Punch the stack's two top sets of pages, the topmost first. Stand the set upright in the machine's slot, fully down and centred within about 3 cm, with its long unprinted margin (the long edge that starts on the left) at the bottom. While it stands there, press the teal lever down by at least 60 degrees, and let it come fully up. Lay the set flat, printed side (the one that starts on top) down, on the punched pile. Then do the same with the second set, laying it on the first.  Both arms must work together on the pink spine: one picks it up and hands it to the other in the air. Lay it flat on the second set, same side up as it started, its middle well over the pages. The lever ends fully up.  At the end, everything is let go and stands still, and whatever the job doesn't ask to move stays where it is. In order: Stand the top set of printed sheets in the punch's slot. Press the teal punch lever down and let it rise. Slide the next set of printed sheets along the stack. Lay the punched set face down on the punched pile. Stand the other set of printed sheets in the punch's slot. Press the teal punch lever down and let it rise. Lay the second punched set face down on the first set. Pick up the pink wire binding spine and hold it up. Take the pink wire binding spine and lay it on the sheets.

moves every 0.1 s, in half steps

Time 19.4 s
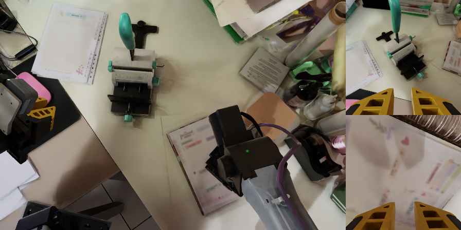C577 R531675258502600499572497431016 L446627287553558563578498437014

hold
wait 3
R497514503
R494528501
R492538502
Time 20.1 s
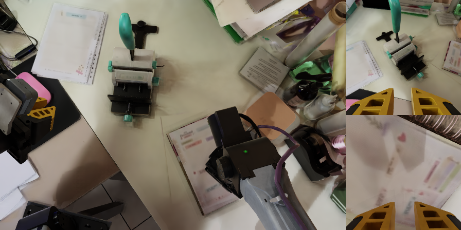C577 R531677256503600496573495431016 L446627287553558563578498437014

R492536508
R492530518509500504500
R493524522511500504500
R495524522509500504500
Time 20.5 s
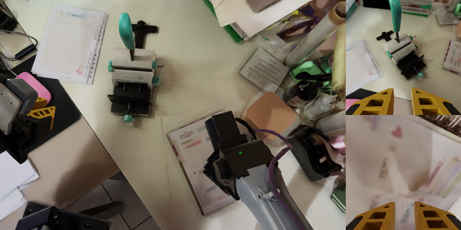C577 R530681255503600495573494432016 L446627287552558563578498437014

R495520522509500504500
R494522520509500504500
R496522517509500502500
R496518519509500502500
